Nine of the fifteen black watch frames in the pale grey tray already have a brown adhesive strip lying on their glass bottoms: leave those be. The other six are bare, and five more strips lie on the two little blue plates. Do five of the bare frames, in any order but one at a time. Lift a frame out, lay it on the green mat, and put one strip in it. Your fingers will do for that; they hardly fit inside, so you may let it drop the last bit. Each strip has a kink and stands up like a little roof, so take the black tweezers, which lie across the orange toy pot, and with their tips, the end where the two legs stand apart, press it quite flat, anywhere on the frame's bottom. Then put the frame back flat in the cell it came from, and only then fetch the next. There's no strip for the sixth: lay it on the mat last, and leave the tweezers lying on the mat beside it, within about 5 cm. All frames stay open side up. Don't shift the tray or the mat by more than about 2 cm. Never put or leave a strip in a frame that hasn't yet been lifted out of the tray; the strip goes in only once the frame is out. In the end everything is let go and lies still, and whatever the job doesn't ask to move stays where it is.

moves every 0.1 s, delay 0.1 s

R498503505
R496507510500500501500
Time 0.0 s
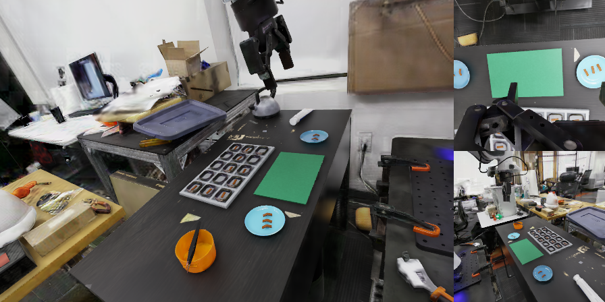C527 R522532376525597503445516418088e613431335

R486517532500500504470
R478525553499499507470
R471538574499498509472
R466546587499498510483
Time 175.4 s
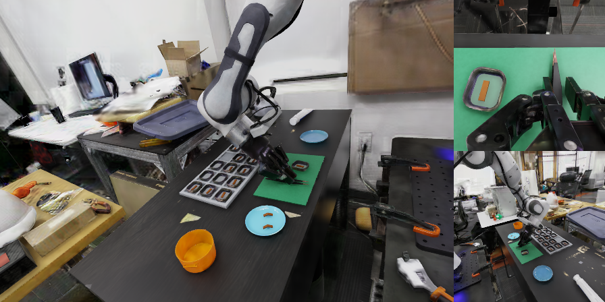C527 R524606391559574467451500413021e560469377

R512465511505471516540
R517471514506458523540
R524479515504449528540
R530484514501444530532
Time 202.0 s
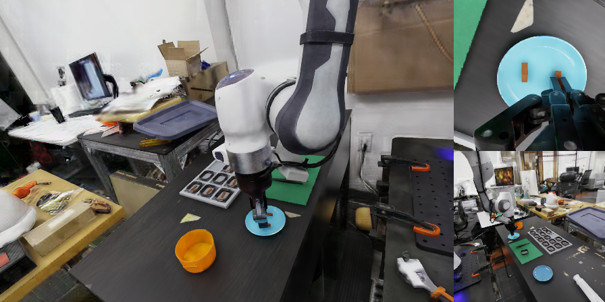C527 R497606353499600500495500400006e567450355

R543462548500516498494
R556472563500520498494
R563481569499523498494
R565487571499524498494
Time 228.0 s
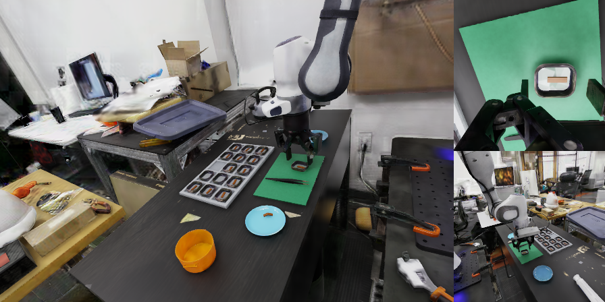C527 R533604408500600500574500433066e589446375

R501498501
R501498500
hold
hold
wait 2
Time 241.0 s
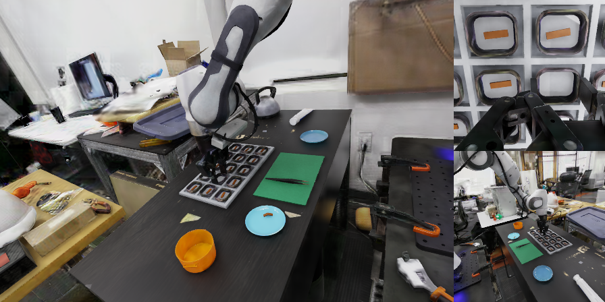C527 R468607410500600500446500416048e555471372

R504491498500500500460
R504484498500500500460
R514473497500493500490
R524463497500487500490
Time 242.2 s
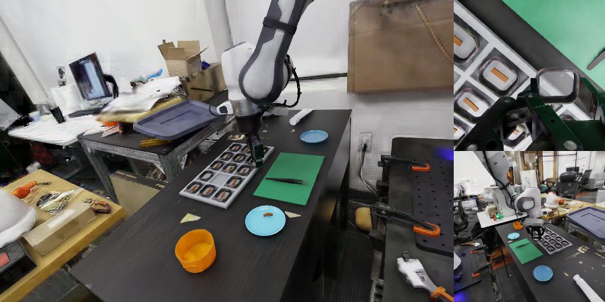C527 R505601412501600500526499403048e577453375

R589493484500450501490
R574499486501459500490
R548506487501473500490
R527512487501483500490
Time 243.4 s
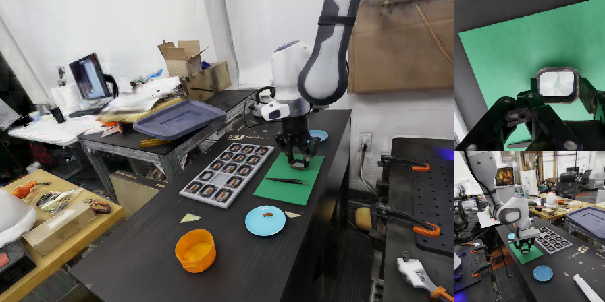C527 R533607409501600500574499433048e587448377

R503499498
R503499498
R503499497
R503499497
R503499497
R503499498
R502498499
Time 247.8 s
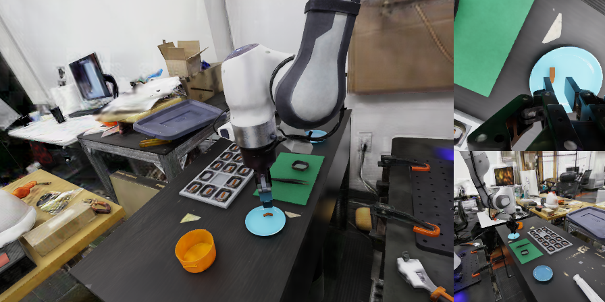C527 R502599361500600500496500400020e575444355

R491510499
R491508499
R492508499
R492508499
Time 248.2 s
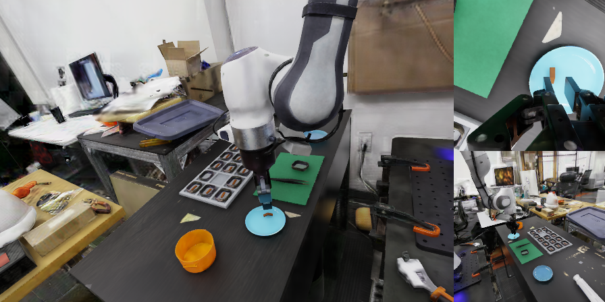C527 R502600361500600500496500400020e574445356

R493507499
R495506500
R497504500
hold
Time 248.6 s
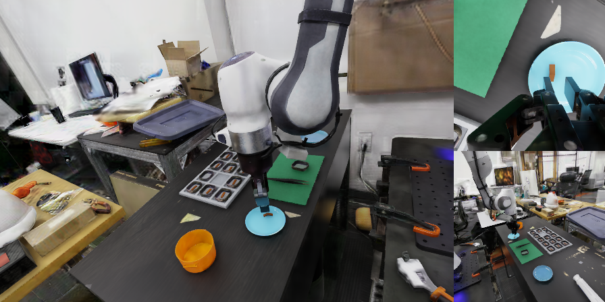C527 R500602361500600500494500400020e572447357

hold
R501498500
R501497500
R501497500
R501498500
R501498500
R501498500
R501498501
R501498501
R501498501
R501498501
R502498500
R502498500
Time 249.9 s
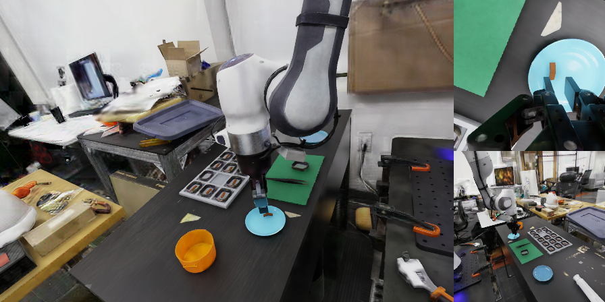C527 R500602361500600499494499400020e571447357

R502499500
R503500499
R503500499
R503500499
R502500500
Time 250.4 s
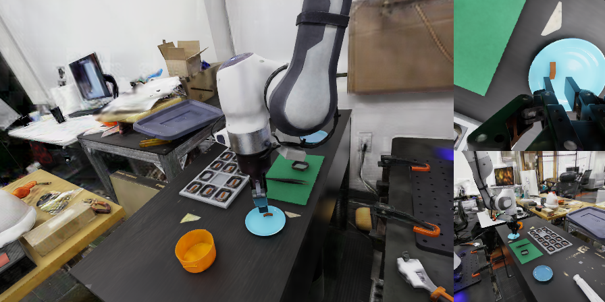C527 R500602361500600500494500400020e571447357

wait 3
R499503501500502500500
R497506501500505500500
R497509501500504500500
R496512499500503500500
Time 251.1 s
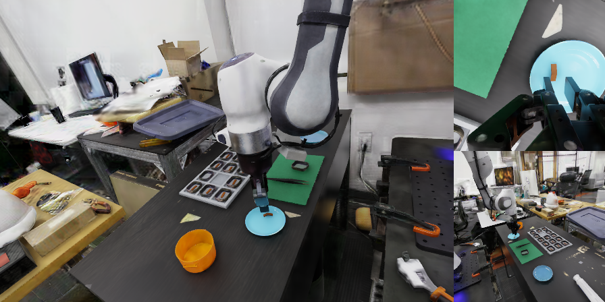C527 R500602362500600500492500400020e571447357

R496514499
R495517498
R495518498
R494518499
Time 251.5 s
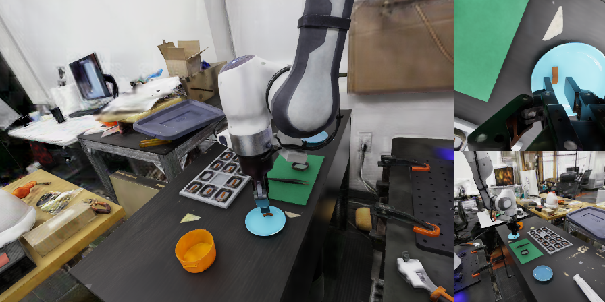C527 R501603362501600501491501400020e571448356

R494516499
R494514499
R493512499
R492510499
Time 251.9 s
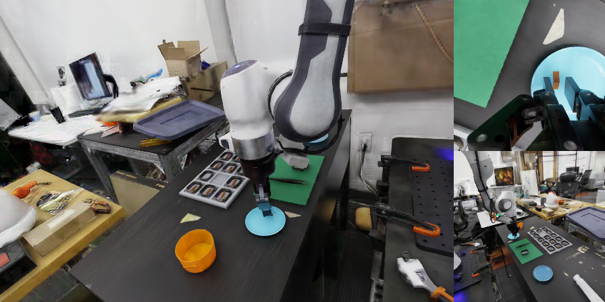C527 R502605362501600500491501400020e569449357

R492509499
R492509499
R492509499
R493509499
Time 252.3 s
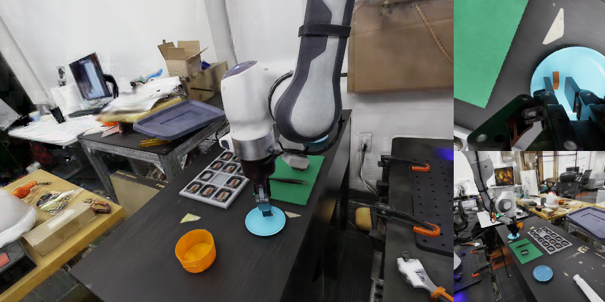C527 R501606362501600500491500400020e569449357

R494507500499501500480
R496504500500500500480
R498500500500500500482
R501498500500500500493
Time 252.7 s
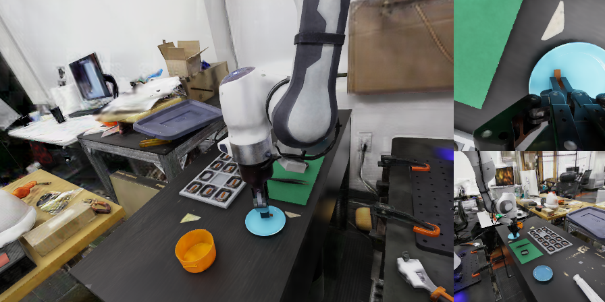C527 R499608361500600500490500400005e567451358

R503491500500500500495
R503484500500500500495
R509472508500503500495
R515460515500506500495
R532459534500514499495
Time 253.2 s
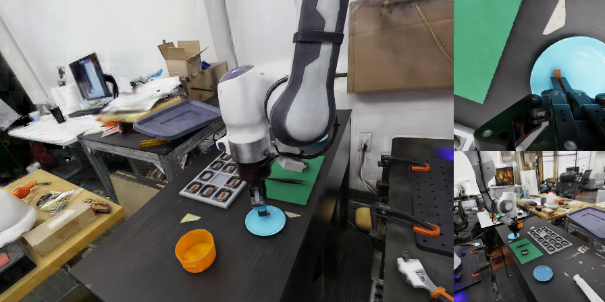C527 R498606363499600500489500401005e568450358

R549462551500519498495
R563472563499523498495
R570481569499525498495
R572487570499526498495
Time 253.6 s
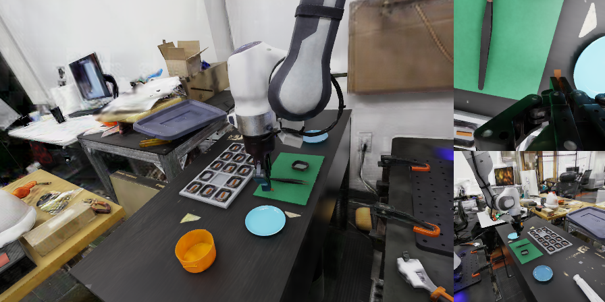C527 R508598382499600501465500406005e578445360

R570490569499527499495
R561491561499525499495
R554492554499522500495
R539498533499515501495
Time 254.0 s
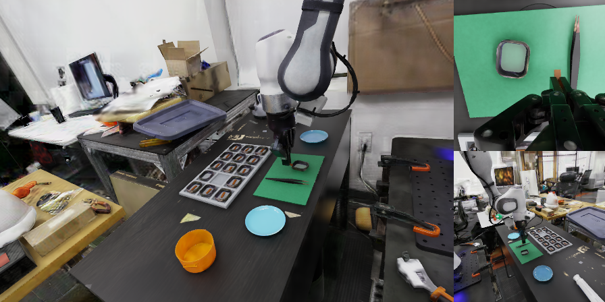C527 R524598402501600501443501418005e584443364

R526504517498509501495
R514511502498504501495
R508518495
R506519493
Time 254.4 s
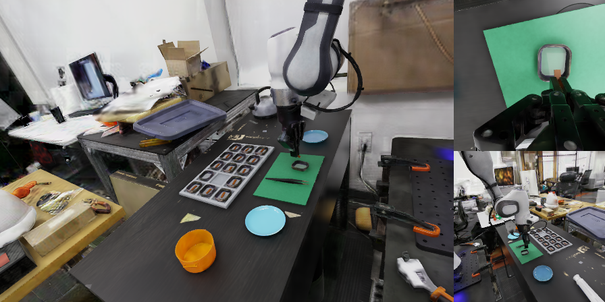C527 R531599411501600501434501425005e585444367

R505517494
R505510496
R503504497
R502500498
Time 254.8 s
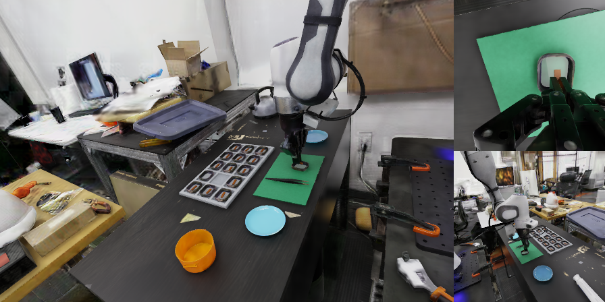C527 R532605409501600500434500425005e583446370

R502498499
R502497498
R502498498
R502498498
R502498498
R502498498
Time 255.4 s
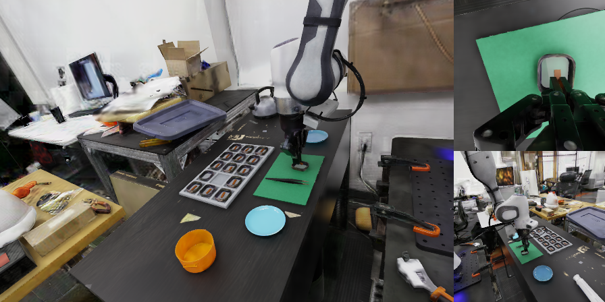C527 R532605410500600500433500425005e583446370

R502498498
R502498498
R502498498
R502498498
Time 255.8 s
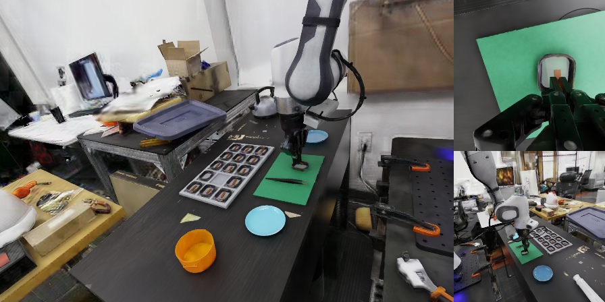C527 R532605410500600500434500425005e583446370

R502498498
R501497498
R501497499
R500497499
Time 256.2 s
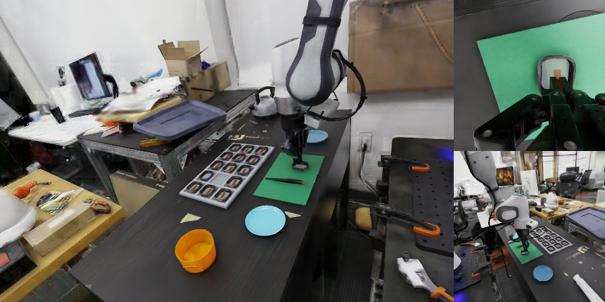C527 R532605409500600499434500425005e583446370

hold
hold
hold
hold
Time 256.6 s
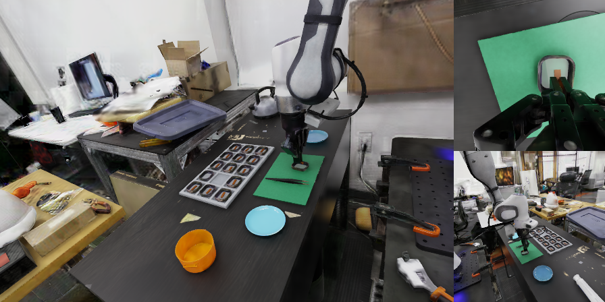C527 R532604409500600500434500425005e583446370

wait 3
R500502501
R500504502500502500495
R500505502
R500505501
R500505501
R500505501
R500505502500502500514
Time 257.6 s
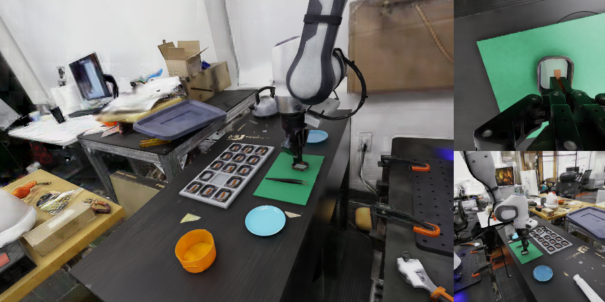C527 R532604409500600500434500425005e583446370

R500504502500502500506
R499504502500502500506
R499503502
R499497502
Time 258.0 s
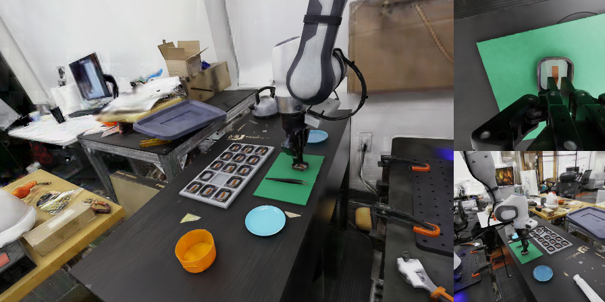C527 R533605409500600499433500426011e583446370

R499490503
R497479500498499497500
R496469498496498495500
R492469491490496488517
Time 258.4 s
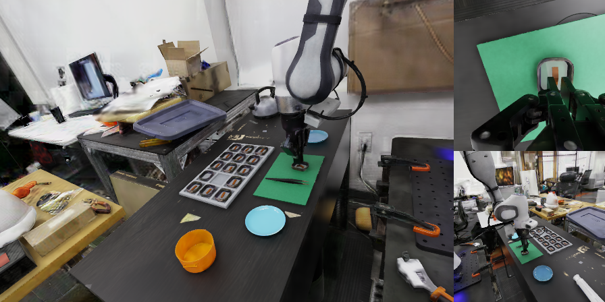C527 R533603408502600498432500426011e584445369

R489472486485494483517
R485480482481492478514
R482488481478491476500
R480496480477491474500
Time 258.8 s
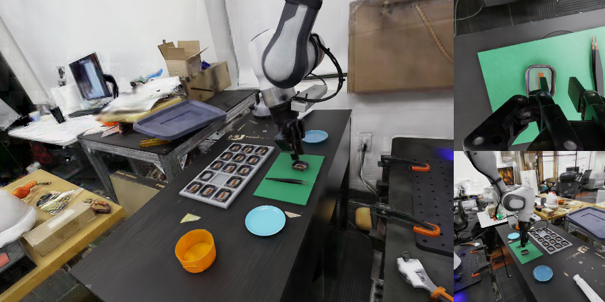C527 R532596403520597485435501424028e583445367

R478503481477491473500
R478508482477491472500
R477509483477491472500
R478509487479492473500
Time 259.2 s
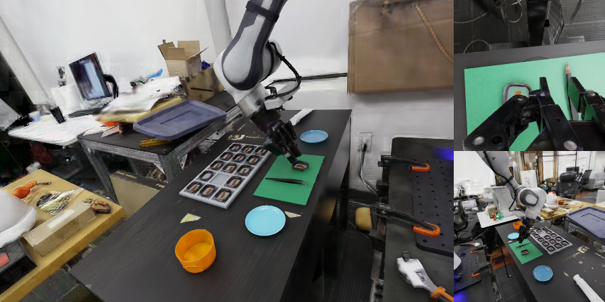C527 R528593394550580466443501418028e571456373

R479508490481493475500
R482512497487494482500
R485515502491496488500
R490517506495497493500
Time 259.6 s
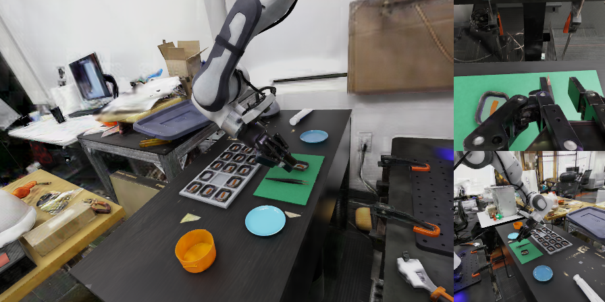C527 R524596389567562459447500415028e559472378

R494517508497498496500
R496513509499498498500
R497510509
R498505509
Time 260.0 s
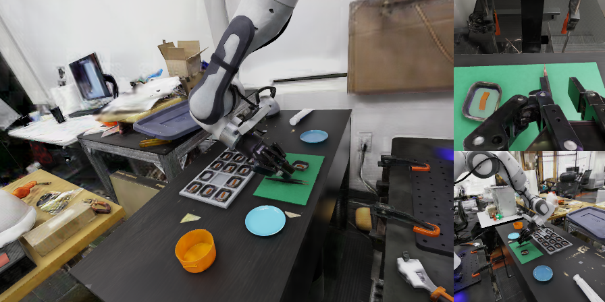C527 R523601389568559457447499415028e556479380

R498502509
R498500509
R499499509
R499499509500497499500
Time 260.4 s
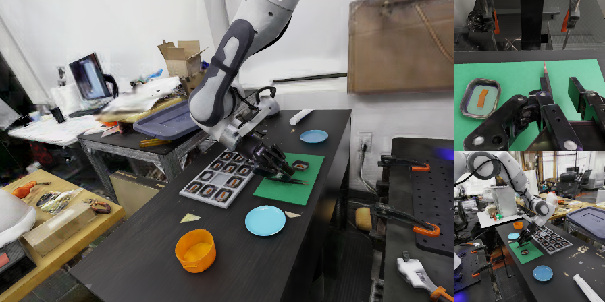C527 R523602389568560457447499415028e555480380

R500499507
R500500505
R500501503
hold
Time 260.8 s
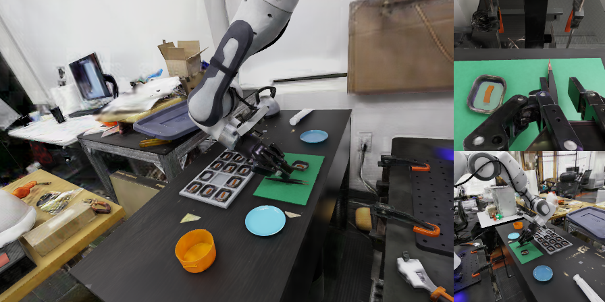C527 R523602391569559458449500414028e555481381

hold
hold
hold
hold
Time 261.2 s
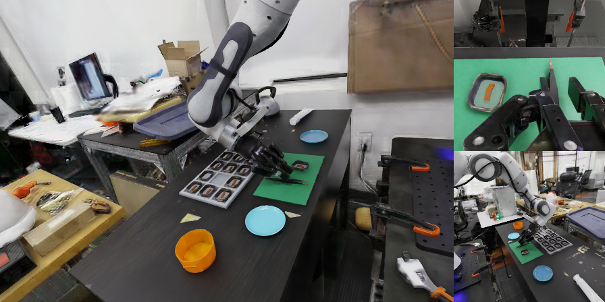C527 R523602391570559459449500414028e554482381

hold
R502499499501499499500
R502499499
R504501498502498499500
R505502497502497499500
R505505497
R505508497
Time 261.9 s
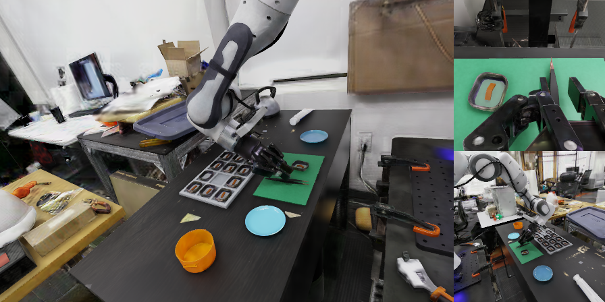C527 R523602391571558461452501412028e554482380

R505511498
R504512498
R503513499
R501513500
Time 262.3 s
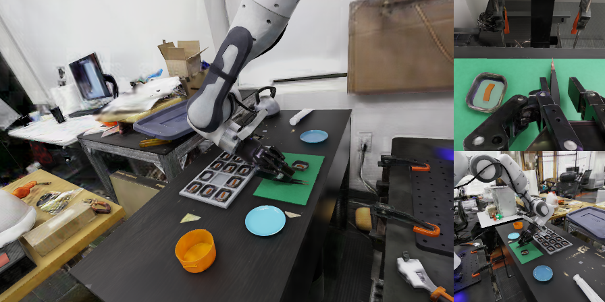C527 R524604390573557462453501412028e553483380

R500511500
R499510500
R498508500
R498507501
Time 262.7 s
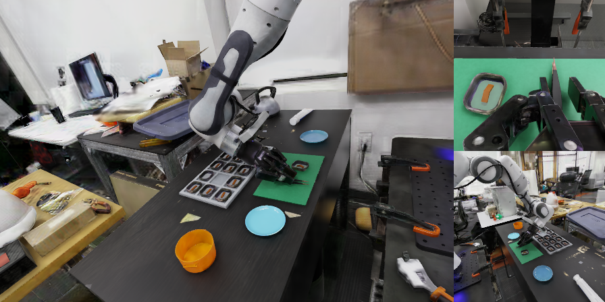C527 R525605390573557462453501412028e553484380

R498507501
R498507501
R499506500
R500504499
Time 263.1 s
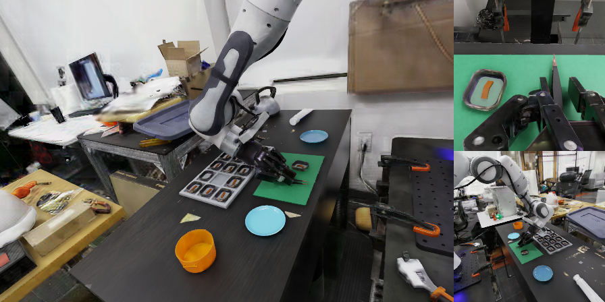C527 R524607390572558462452501412028e553484380

R501501499501500500472
R501499498500500500472
R503498498500500500475
R505498497500501500485
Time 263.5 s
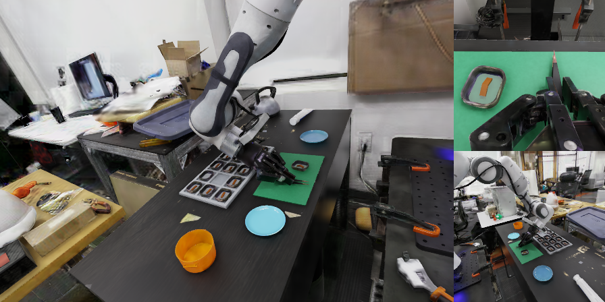C527 R524607390572558462453501412010e553484380

R505490497500501500489
R505482497500501500489
R505466500502502502489
R505450503503503505490
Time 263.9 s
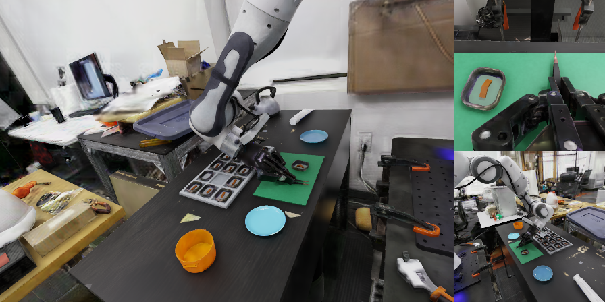C527 R524606390572559462453502412010e554481380

R506445512508507513490
R509445519512511521490
R514458523516514527490
R520470524518517529490
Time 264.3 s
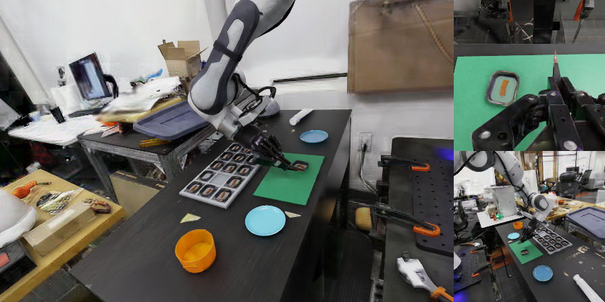C527 R522595398559574467448503415010e562467377

R523480522520517530490
R524487520521517529490
R522490517521516528490
R520490516522516527490
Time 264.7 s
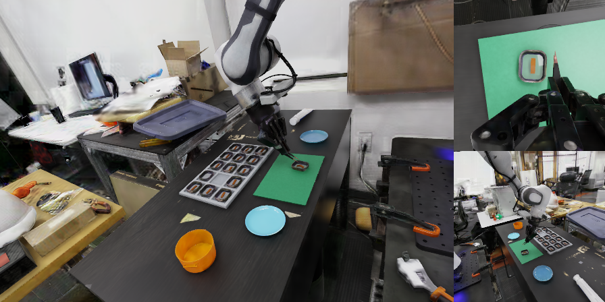C527 R524593409532592477437502422010e576452373

R517491510518514521490
R516493505513511515490
R512498499507508509490
R507503497503506505490
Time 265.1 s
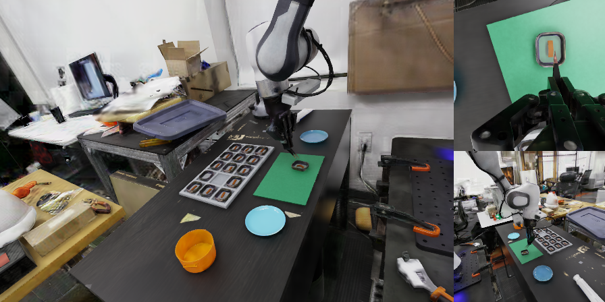C527 R528593414509599493429501430010e585444367

R504505497501505503490
R503505497500504502490
R502504498501504503490
R502504498502503503490
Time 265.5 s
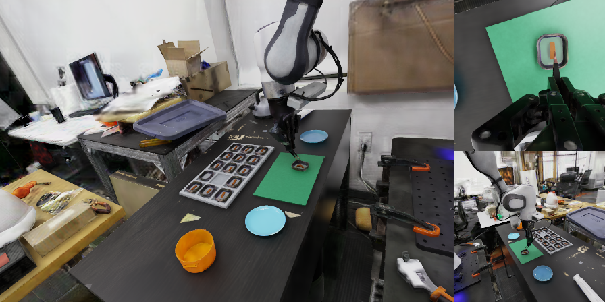C527 R529594414506600495428501431010e585443367

R503503498501503503490
R503502498500503502490
R503501499500503501490
R502500499500503501490
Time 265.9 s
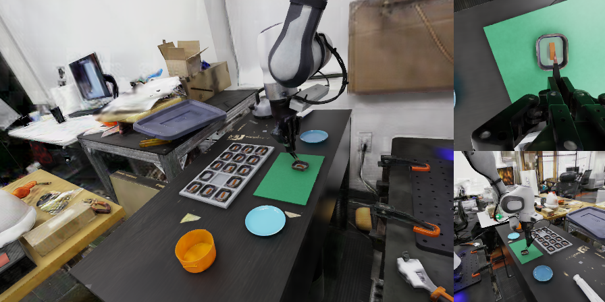C527 R529596413504600496428500431010e585443367

R502499499500503500490
R502499499499503500490
R502499499
R502499500
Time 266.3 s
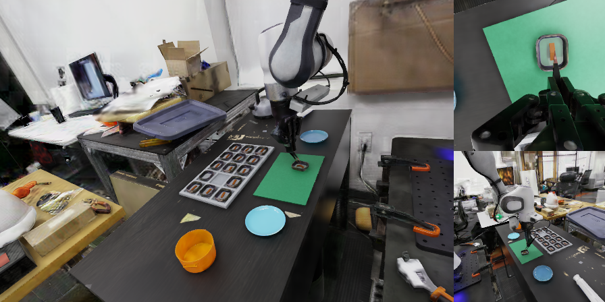C527 R529596413504600496427500432010e586443367

hold
R500499498
R499499497
R499499497
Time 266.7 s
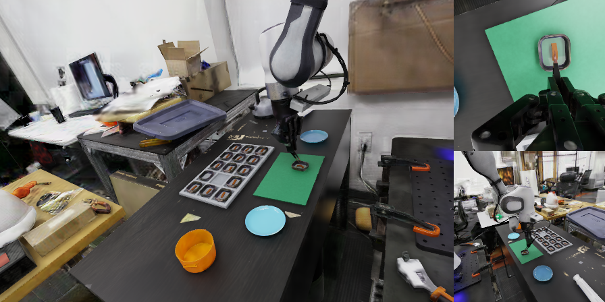C527 R529596414504600496426500433010e586443367

R499498498
hold
hold
hold
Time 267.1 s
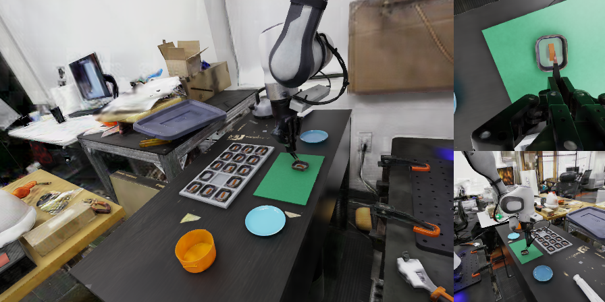C527 R529596413504600496426500433010e586443367

hold
hold
hold
hold
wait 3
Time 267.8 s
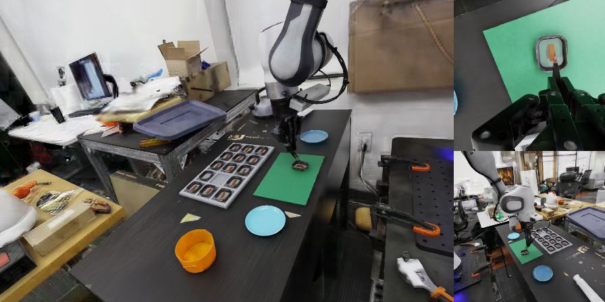C527 R529595413504600495426500433010e586443367

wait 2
R500502501501500501490
R500502501
R500503502502500502490
R500503502502500503490
R500504502503500503490
R500504501503500503490
R500505500503500503490
R501506500503500503490
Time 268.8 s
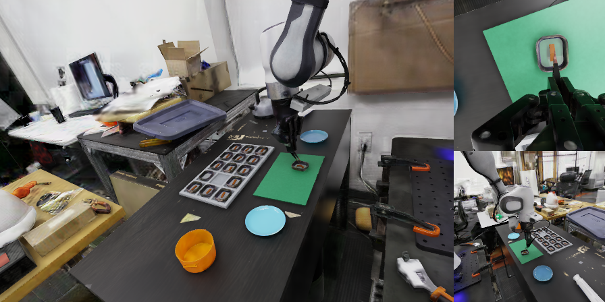C527 R529596413503600496426500433010e586443367

R501506500503500503490
R501507500504500504490
R501508500504497504490
R501509500505495505490
